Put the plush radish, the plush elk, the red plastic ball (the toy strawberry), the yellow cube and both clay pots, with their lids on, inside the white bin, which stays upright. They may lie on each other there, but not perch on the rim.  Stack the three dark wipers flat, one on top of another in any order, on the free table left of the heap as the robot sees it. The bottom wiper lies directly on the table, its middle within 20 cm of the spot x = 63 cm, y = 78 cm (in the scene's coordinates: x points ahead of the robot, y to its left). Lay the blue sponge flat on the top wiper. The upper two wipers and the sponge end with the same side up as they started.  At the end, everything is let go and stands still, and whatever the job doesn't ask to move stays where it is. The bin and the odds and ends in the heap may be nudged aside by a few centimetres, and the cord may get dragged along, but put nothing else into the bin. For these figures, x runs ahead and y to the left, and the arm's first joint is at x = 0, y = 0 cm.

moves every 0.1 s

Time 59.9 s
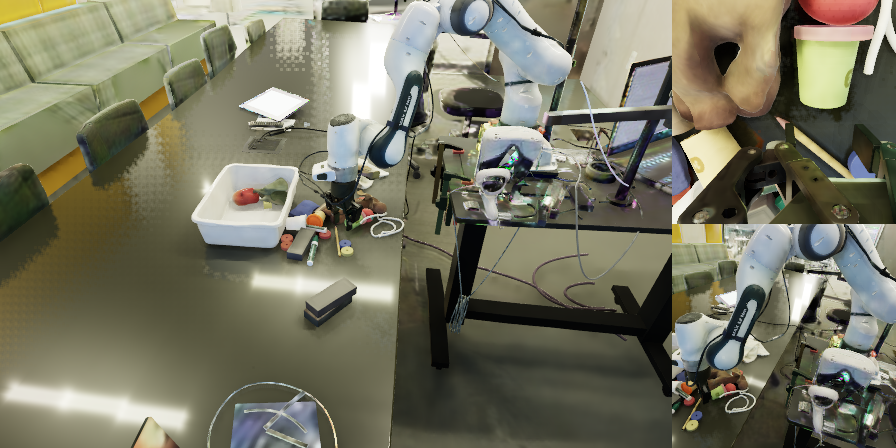C534 R505702535501600500573499431051e577553572

R496518500
R500512504
R504506507
R507501511
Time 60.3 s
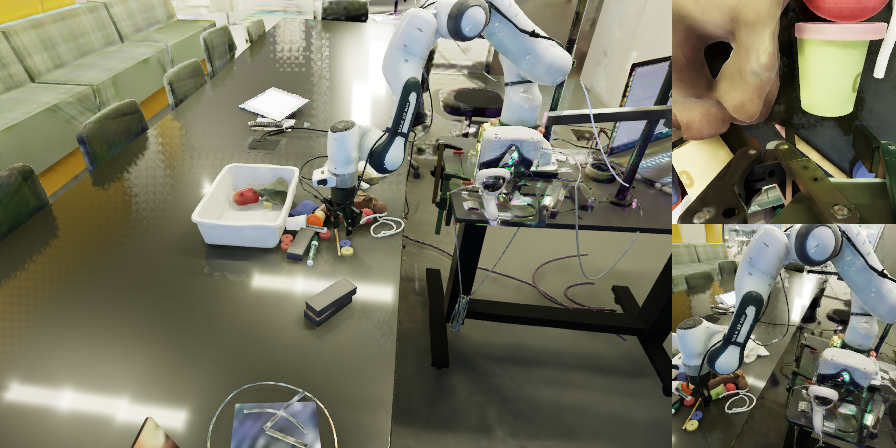C534 R506706535501600500573499431051e575555572

R511498515
R514497517
R518496520
R517496518
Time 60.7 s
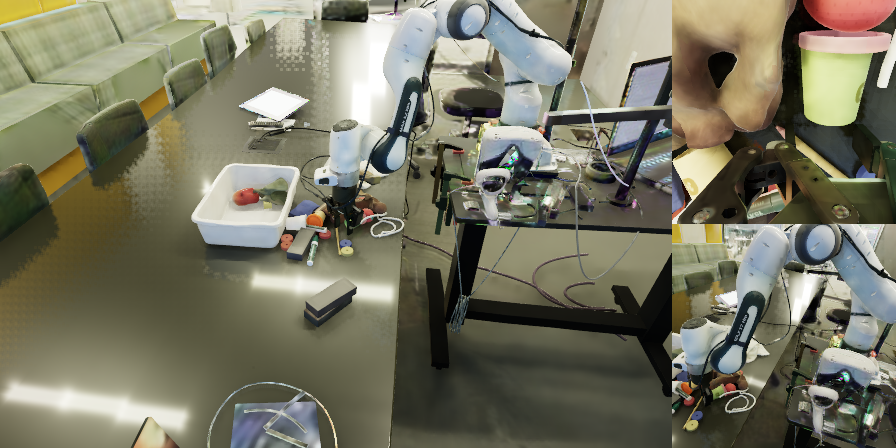C534 R506706537499600499573500431051e575555572

R515496515
R513496512
R511496510
R510496509
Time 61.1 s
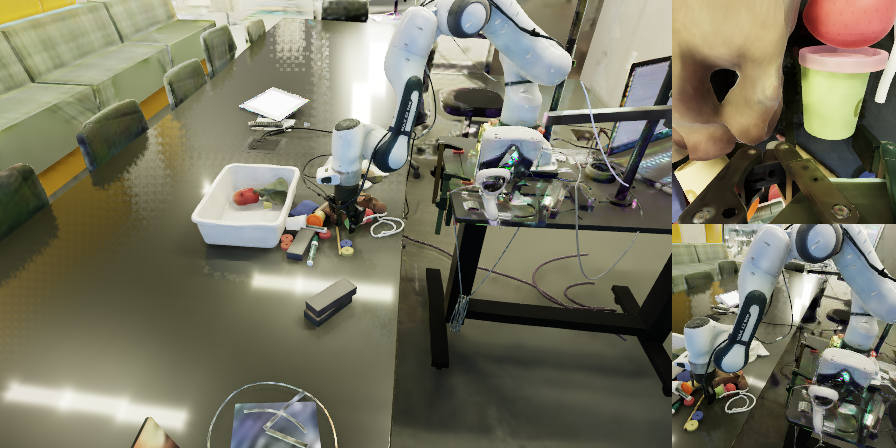C534 R508706539500600499573500432051e576554573

R509496508
R505496505501499500460
R501495502500499500460
R498496499500500501460
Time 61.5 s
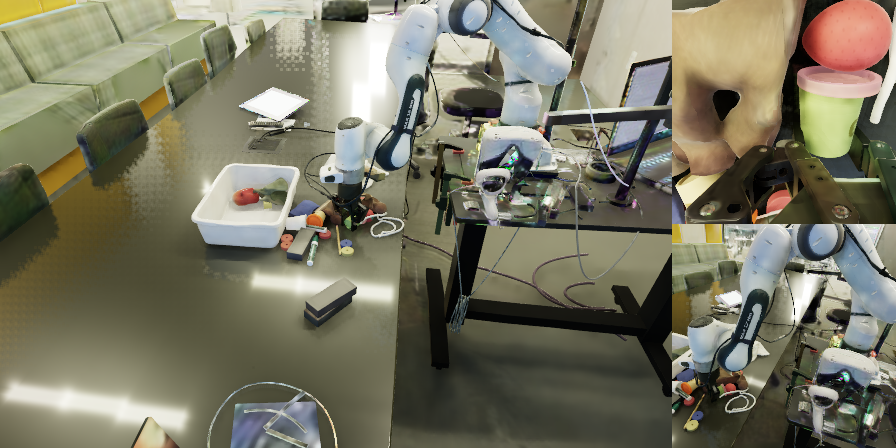C534 R510705541501600500574500433039e577552573

R497497498500500501461
R498499498500500500461
R498500498500500500461
hold
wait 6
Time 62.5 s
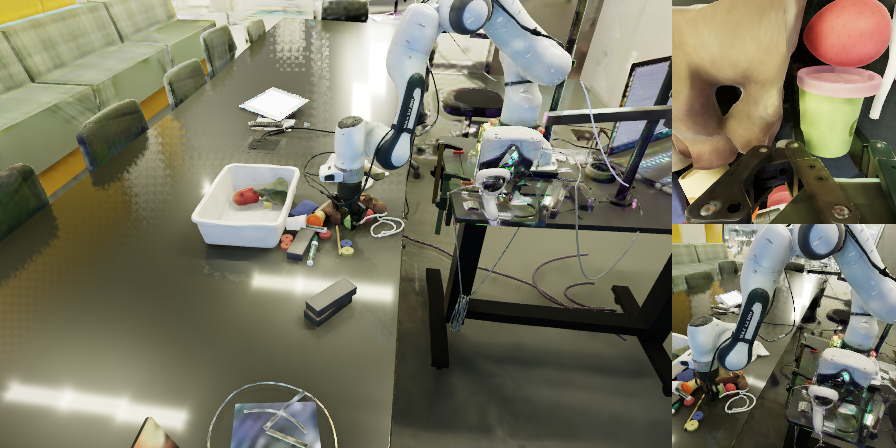C534 R510705541500600500574500433039e577551573

hold
hold
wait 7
R501492500
R502482498
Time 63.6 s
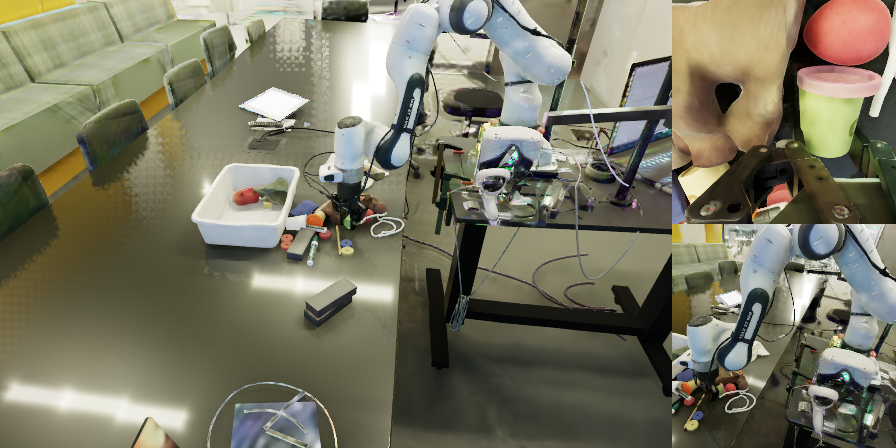C534 R510704540500600500574500433039e577551573

R502466498499503501490
R504450497499506501490
R499433500498513503490
R495421504497519504490
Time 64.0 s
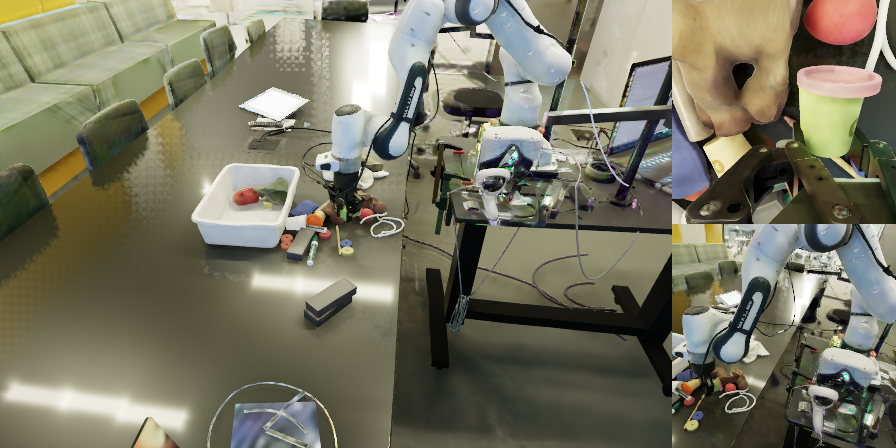C534 R506693539497600499570501428039e580545574

R474428512496525505490
R456441520495529506490
R438461527495529506490
R426477529495528506490
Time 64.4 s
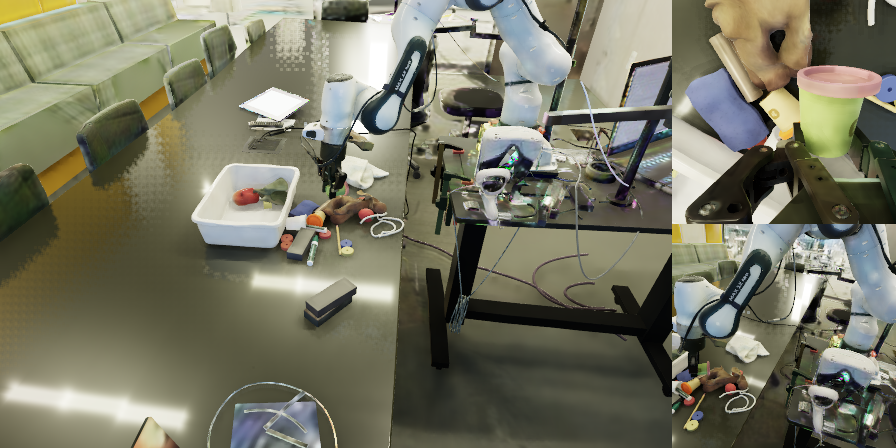C534 R492675543490599496549501413039e584539577

R418487527495527505490
R413494524495527505490
R409497521494527505490
R406498520494527506490
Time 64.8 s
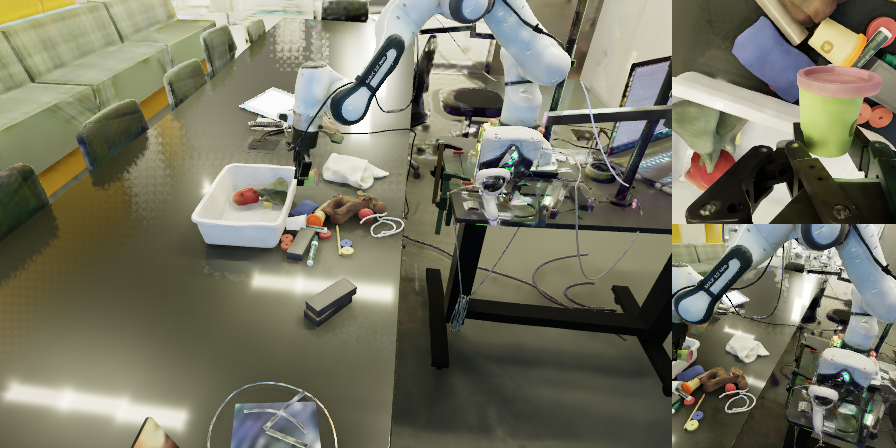C534 R468670551483598495524499403039e578547579

R408500520495526506490
R410503521495526506490
R428521517496520505490
R445537513496515504490
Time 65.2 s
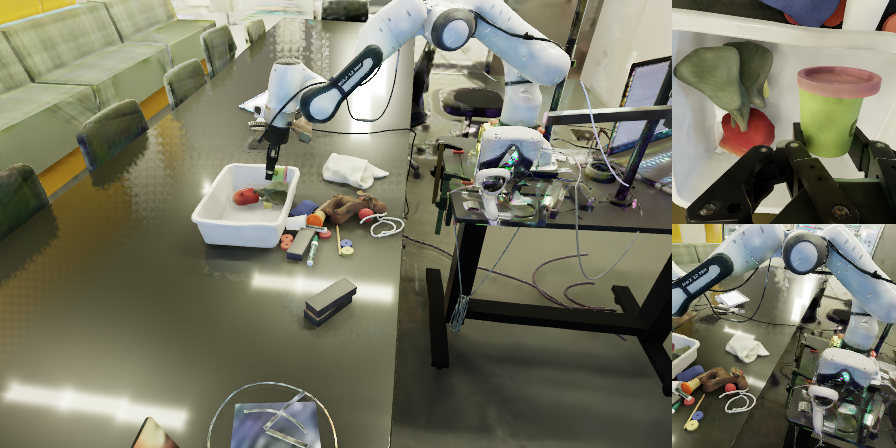C534 R446670556477597496503496400039e570563579

R466553509497509503490
R480560507498506502490
R488558506499504502490
R490552506499504502490
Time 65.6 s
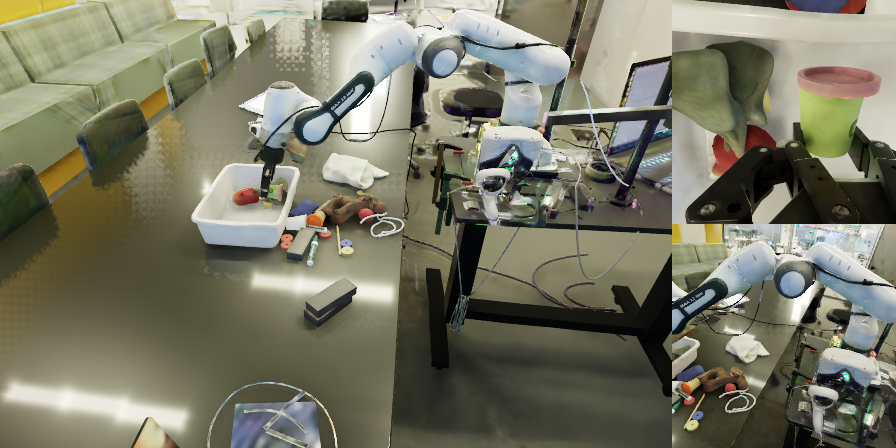C534 R443687556478597496499496400039e567580579

R491541506498504503490
R491533507498504504490
R493526508498503504490
R494522508498503503490
